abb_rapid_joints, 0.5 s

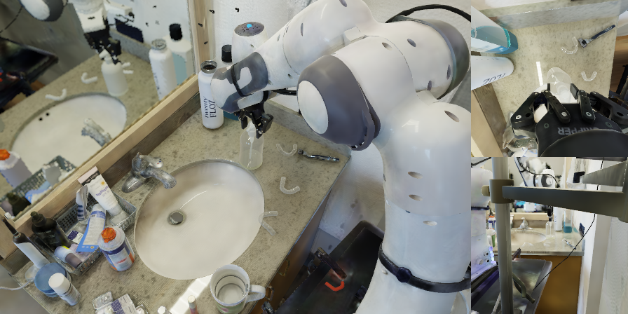R joints -6 24 -14 -115 2 139 -116, 572 -215 145, -1 -7 -100, -100 -7 1, 54. Camera 56 347 942, 46 -44 -77, -69 -72 0
MoveAbsJ [-6.5,23.7,-13.7,-114.6,2.0,139.3,-115.7], vmax, fine, tool0;
g_MoveTo 53.6;

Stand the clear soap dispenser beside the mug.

MoveAbsJ [-7.1,22.9,-13.1,-115.5,1.9,139.8,-115.8], vmax, fine, tool0;
g_MoveTo 53.2;
